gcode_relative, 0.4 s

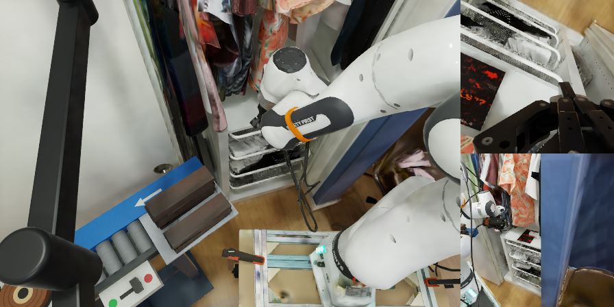R 227 -384 152, 6 -19 -98, 72 69 -8, 0. Camera 322 146 968, 1 -45 -89, -100 -2 0

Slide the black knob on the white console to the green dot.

G91 G1 X58.3 Y43.0 Z63.6 A3.4 B3.5 C7.9 S0.3
